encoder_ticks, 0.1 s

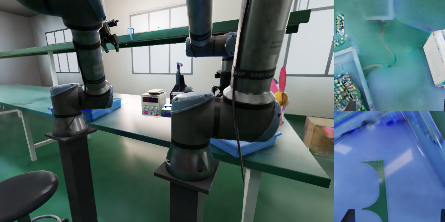R joints -76 -75 -134 -57 89 -12, 372 -352 132, 7 -1 -100, 44 -90 4, 87. L joints -44 -52 -111 -87 71 42, 365 365 416, 45 0 -89, 1 -100 1, 88. Camera -422 -451 302, 85 46 -25, 47 -88 0
1187,1197,519,1399,3059,1913,87,1547,1452,782,1061,2856,2522,88

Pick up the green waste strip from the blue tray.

1176,1152,477,1440,3075,1856,87,1547,1452,782,1061,2856,2522,88
